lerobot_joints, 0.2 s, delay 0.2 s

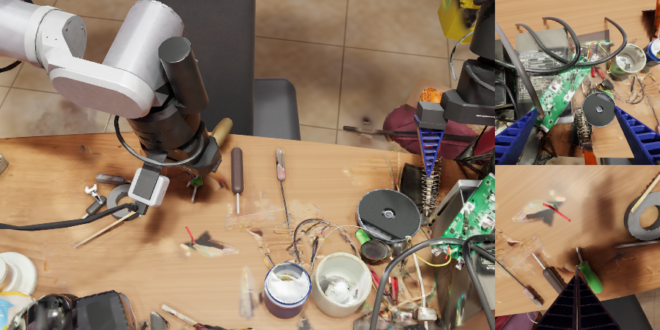R joints -45 -30 63 -100 -48 81 9, 250 -38 65, 0 10 -99, -45 -89 -9, 4. L joints 7 29 17 -130 38 86 92, 337 336 197, 53 -8 -84, -15 -99 0, 103. Camera 650 36 753, -52 2 -86, 3 100 0
{"right_j1.pos": -45.1, "right_j2.pos": -30.2, "right_j3.pos": 63.4, "right_j4.pos": -100.4, "right_j5.pos": -47.7, "right_j6.pos": 80.9, "right_j7.pos": 8.5, "right_grip.pos": 4, "left_j1.pos": 6.7, "left_j2.pos": 29.3, "left_j3.pos": 17.2, "left_j4.pos": -130.3, "left_j5.pos": 37.7, "left_j6.pos": 85.8, "left_j7.pos": 92.0, "left_grip.pos": 100}

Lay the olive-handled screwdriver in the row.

{"right_j1.pos": -51.2, "right_j2.pos": -22.6, "right_j3.pos": 65.3, "right_j4.pos": -90.3, "right_j5.pos": -50.5, "right_j6.pos": 79.4, "right_j7.pos": -2.4, "right_grip.pos": 0, "left_j1.pos": 6.7, "left_j2.pos": 29.3, "left_j3.pos": 17.2, "left_j4.pos": -130.3, "left_j5.pos": 37.7, "left_j6.pos": 85.8, "left_j7.pos": 92.0, "left_grip.pos": 100}
